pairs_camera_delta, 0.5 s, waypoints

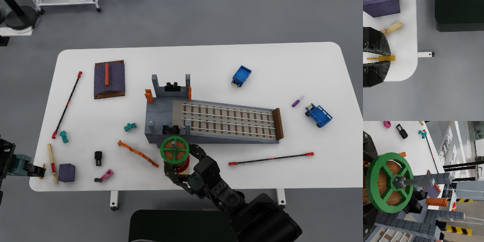R -22 100 763, -59 -43 69, 75 -61 26, 64. L -487 184 858, 4 39 92, -100 -2 5, 9. Camera 860, -4 -39 -92

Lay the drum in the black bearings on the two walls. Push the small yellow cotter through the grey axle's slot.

R: grip=-41 | L: position x=-2 y=-9 z=-22 rotation rx=+0.0 ry=+0.0 rz=+0.1 grip=-9
